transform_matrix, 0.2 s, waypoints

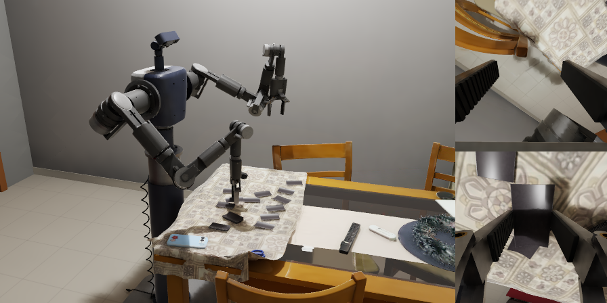R 409 -106 40, 0 0 -100, 50 -87 0, 46. L 462 382 309, -5 -1 -100, -67 -74 4, 75. Camera 950 -1673 869, -32 88 -34, 94 35 0
right matrix: 0.868 0.497 -0.003 0.409 0.497 -0.868 0.002 -0.106 -0.002 -0.003 -1.000 0.040; gripper: 0.046
left matrix: 0.739 -0.671 -0.051 0.462 -0.673 -0.740 -0.013 0.382 -0.029 0.043 -0.999 0.309; gripper: 0.075

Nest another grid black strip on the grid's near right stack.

right matrix: 0.947 0.322 -0.003 0.384 0.322 -0.947 0.001 -0.112 -0.003 -0.002 -1.000 0.039; gripper: 0.043
left matrix: 0.739 -0.672 -0.051 0.462 -0.673 -0.739 -0.012 0.382 -0.029 0.043 -0.999 0.309
